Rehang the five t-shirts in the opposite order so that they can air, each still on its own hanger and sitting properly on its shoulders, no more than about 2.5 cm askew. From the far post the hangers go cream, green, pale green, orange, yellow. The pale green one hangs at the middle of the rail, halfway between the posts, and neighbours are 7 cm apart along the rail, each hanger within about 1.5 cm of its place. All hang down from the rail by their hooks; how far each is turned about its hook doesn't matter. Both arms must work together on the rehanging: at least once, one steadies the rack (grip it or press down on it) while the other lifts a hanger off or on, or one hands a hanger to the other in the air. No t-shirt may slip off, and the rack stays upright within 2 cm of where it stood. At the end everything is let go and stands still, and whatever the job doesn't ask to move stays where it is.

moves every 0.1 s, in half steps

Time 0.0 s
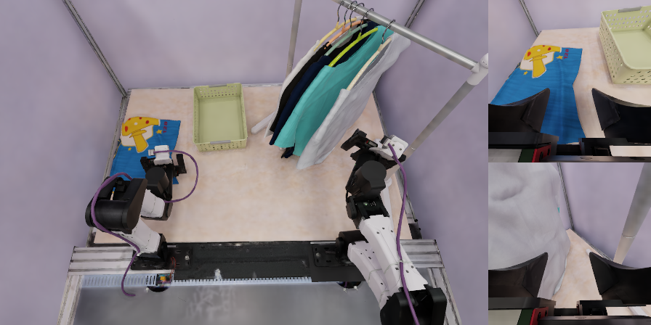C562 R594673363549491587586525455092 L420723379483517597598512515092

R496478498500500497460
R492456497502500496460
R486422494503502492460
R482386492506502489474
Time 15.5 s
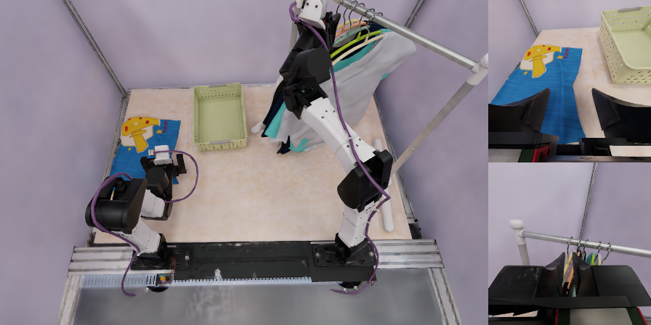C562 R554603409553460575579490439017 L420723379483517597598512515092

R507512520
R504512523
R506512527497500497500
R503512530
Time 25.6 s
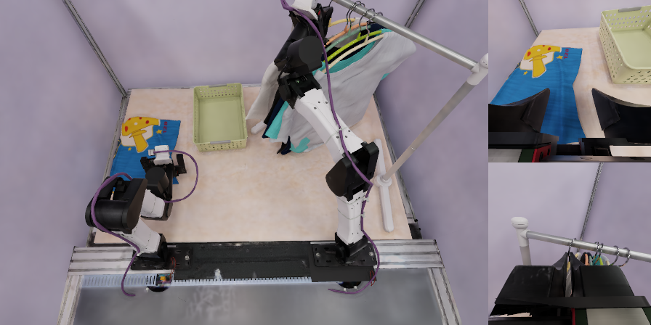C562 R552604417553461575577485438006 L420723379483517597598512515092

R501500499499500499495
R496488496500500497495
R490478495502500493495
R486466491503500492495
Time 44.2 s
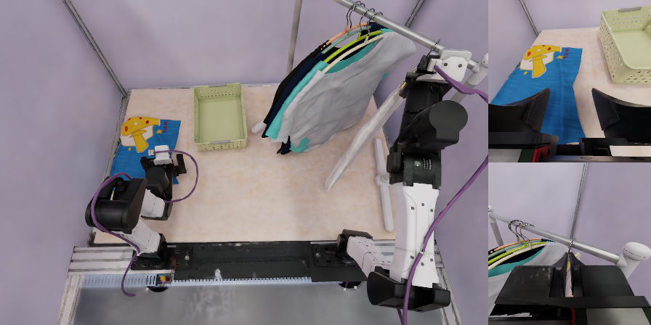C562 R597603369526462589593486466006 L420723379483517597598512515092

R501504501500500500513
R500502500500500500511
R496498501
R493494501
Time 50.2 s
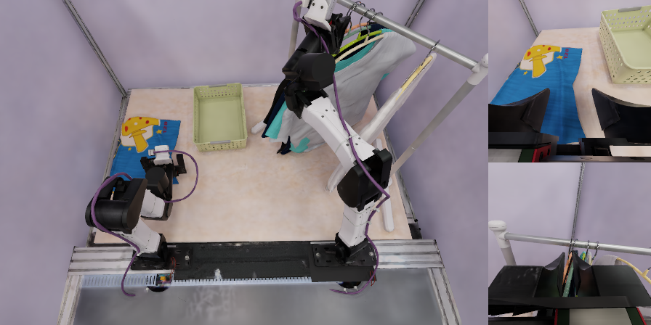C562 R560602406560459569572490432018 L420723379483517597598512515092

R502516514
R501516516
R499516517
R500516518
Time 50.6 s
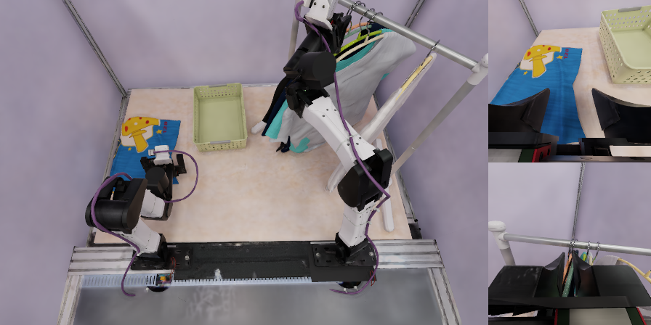C562 R560603407560459569573491432018 L420723379483517597598512515092

R500516521
R500514518
R501512516
R499508511
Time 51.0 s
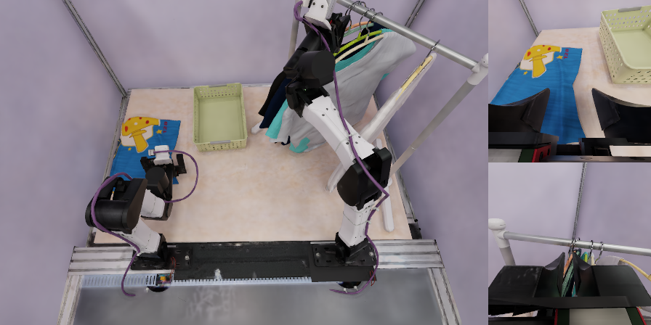C562 R560603408559459570573490432018 L420723379483517597598512515092

R501508507
R501508507
R501508507
R501508507
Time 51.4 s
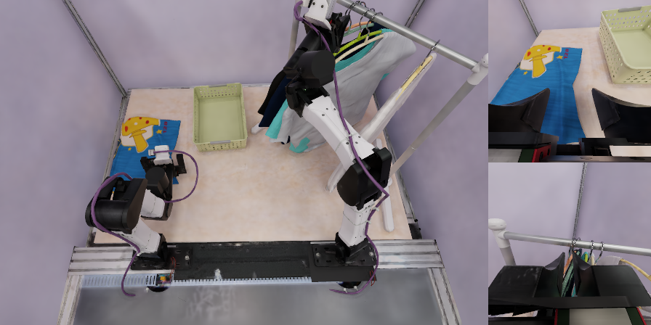C562 R560603408559459570573490432018 L420723379483517597598512515092

R501506507
R501506507
R501506507
R501506504
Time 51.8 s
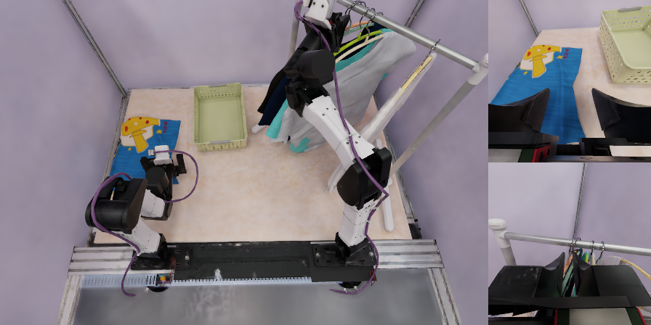C562 R560604409559459570573490433018 L420723379483517597598512515092

R500506503
R500506503
R501506501
R501506501
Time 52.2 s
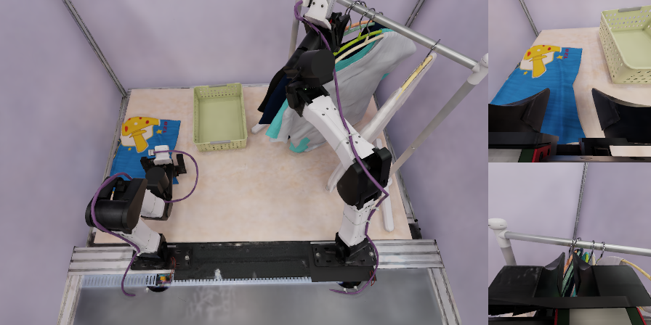C562 R560604409559459570573490433018 L420723379483517597598512515092

R501506501
R501506501
R497506497
R493504493
R491506490
R490504485
R484506485
R480506486
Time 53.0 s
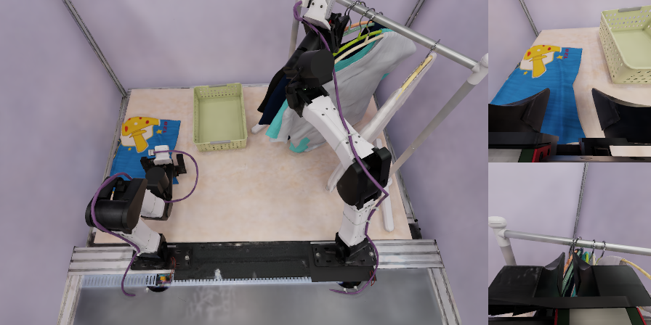C562 R560605409559460570573488433018 L420723379483517597598512515092

R481500485
R487494482
R490486477504500504500
R492482473507498505500
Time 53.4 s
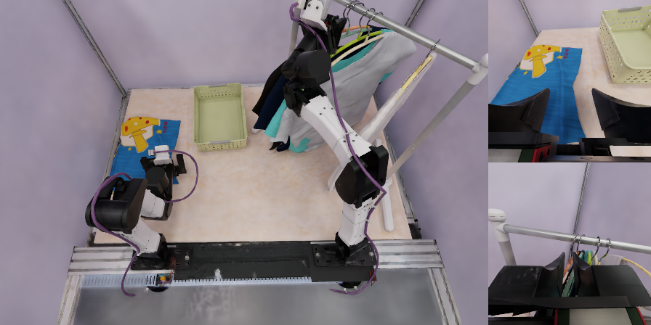C562 R559607411559461571572486432018 L420723379483517597598512515092

R490482474507498505500
R491482475507498505500
R498484477507500505500
R505486482
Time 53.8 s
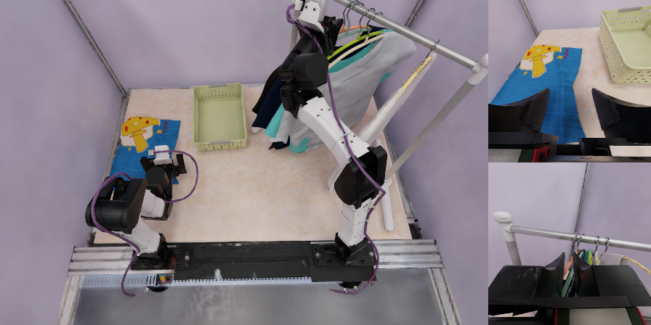C562 R557606409559461571573488433018 L420723379483517597598512515092

R509486486
R508488491
R506490492
R505490493
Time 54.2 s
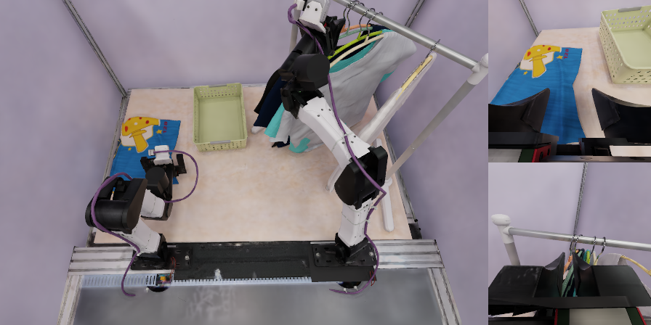C562 R558605408560460570573490432018 L420723379483517597598512515092

R504494496
hold
R500502503
R497506505
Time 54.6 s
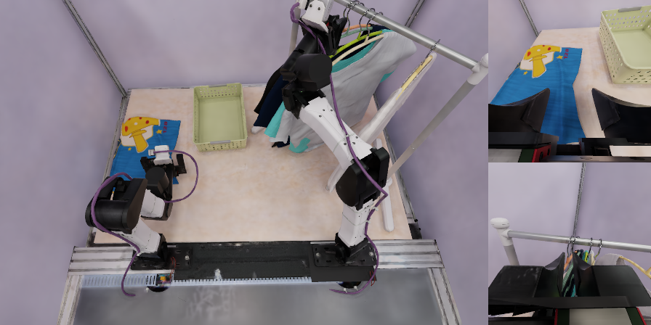C562 R558604407560460569573491432018 L420723379483517597598512515092

R497506505
R498506504
R497506505
R498504504
R498502504
R498502504
R498502504
R498502504
hold
R497502505499502499500
R495502507496504498500
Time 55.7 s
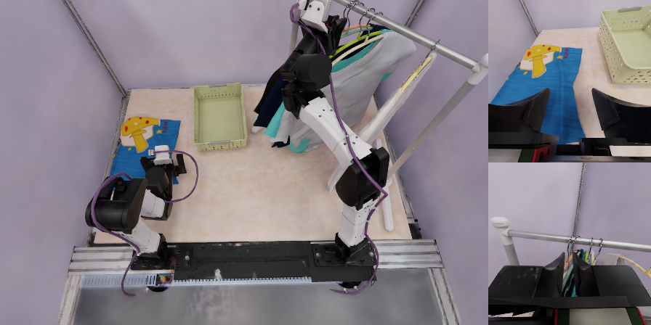C562 R558604407560460569573490432018 L420723379483517597598512515092

R495500507496506498500
R495500510496508498500
R494502508495508497500
R494504508495508497500
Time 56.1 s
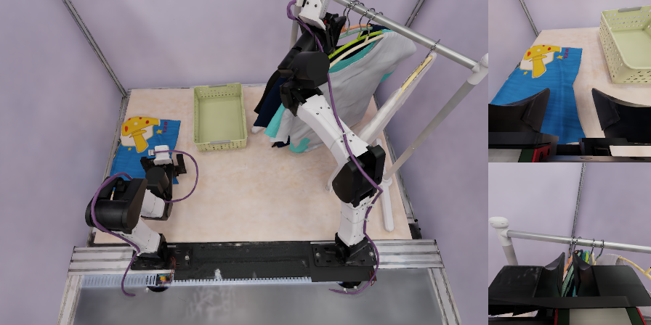C562 R558604408561461569571488430018 L420723379483517597598512515092

R494504505496508498500
R494500503497508500500
R494498500499506501500
R496498498
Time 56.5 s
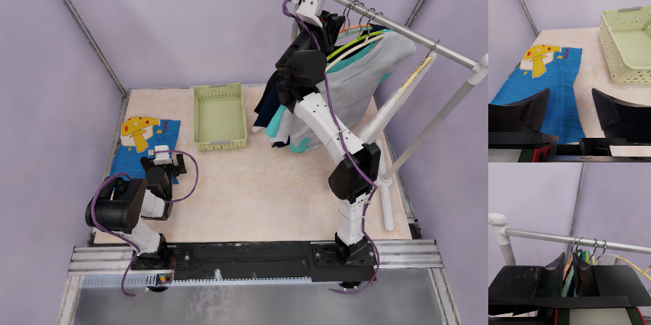C562 R557605409563461568568485428018 L420723379483517597598512515092

R496498496
R495498497
R495498497
R496500498
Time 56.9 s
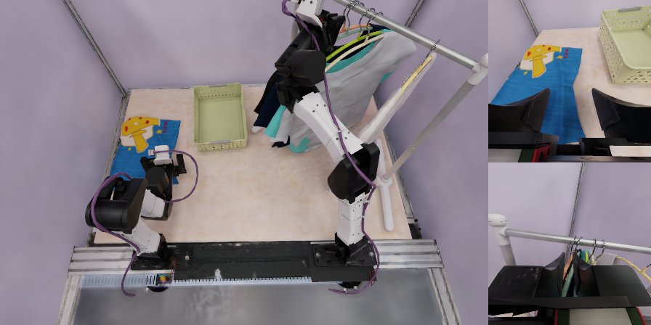C562 R557604409563462567568486428018 L420723379483517597598512515092

hold
hold
hold
hold
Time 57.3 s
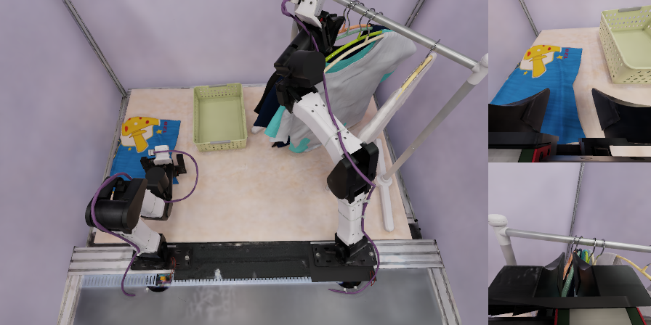C562 R557604409564462567568487428018 L420723379483517597598512515092

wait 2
R503500503
R504500504
R507500507
R508500509
R511500512
R508500515
R509500516
R510502518
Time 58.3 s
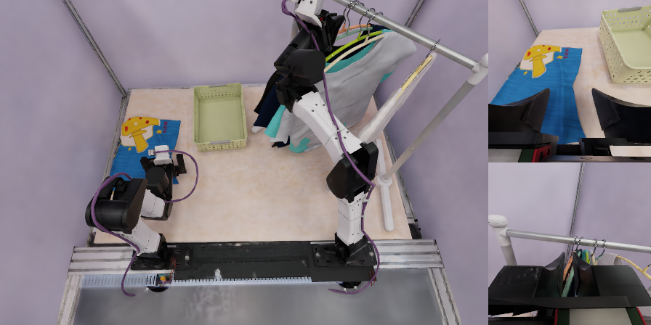C562 R557604409564462567568487428018 L420723379483517597598512515092

R510502515
R508500512
R505500512
R504498510
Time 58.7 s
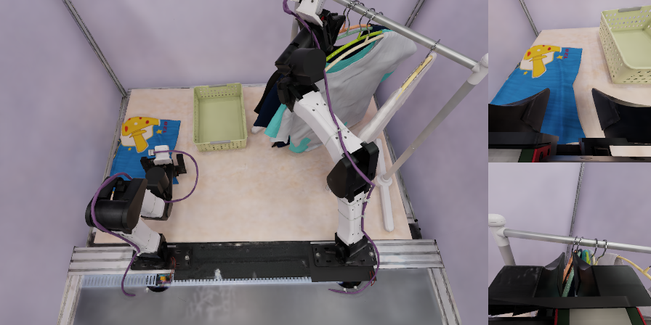C562 R558605410564462567568486428018 L420723379483517597598512515092

R504498510
R504498507
R504498507
R503498506
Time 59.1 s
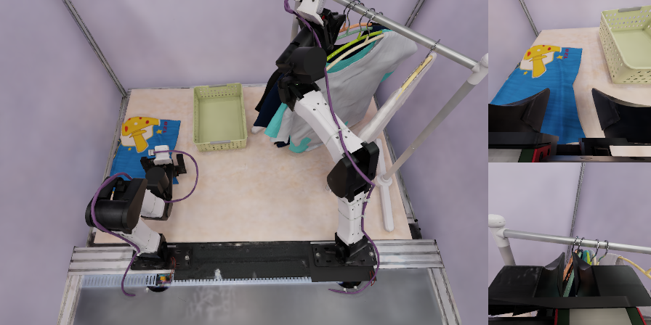C562 R558605411564462567568487428018 L420723379483517597598512515092

hold
hold
hold
hold
